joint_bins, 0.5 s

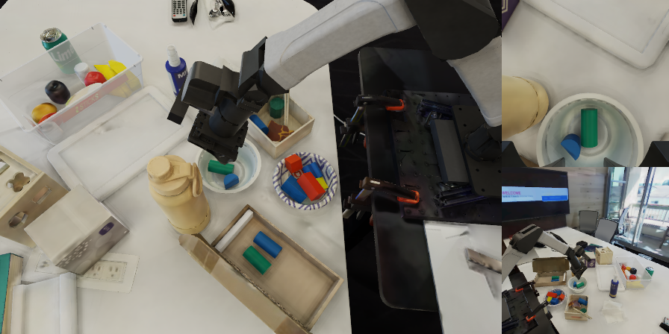R joints 0 137 94 -23 2 10, 494 1 115, 42 -3 -91, -17 -98 -5, 43. Camera 424 341 723, 3 -45 -89, -100 -7 0

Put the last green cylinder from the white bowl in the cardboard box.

128 141 148 110 128 127 146
